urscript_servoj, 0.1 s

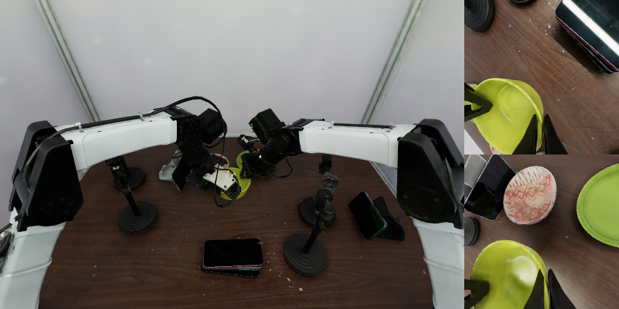R joints 38 125 103 -36 -12 17, 406 -33 95, 27 48 -83, 47 -82 -32, 6. L joints -42 127 115 -63 15 93, 336 42 104, -1 -35 -94, -69 68 -25, 9. Camera -88 6 583, 77 0 -63, 0 -100 0
servoj([0.6713, 2.1810, 1.7890, -0.6263, -0.2129, 0.2922]) # right
rq_move(238) # right
servoj([-0.7336, 2.2207, 1.9996, -1.1073, 0.2678, 1.6208]) # left
rq_move(231) # left

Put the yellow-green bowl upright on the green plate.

servoj([0.6723, 2.1752, 1.7863, -0.6251, -0.2069, 0.2956]) # right
rq_move(255) # right
servoj([-0.7337, 2.2211, 2.0043, -1.1109, 0.2678, 1.6187]) # left
rq_move(162) # left
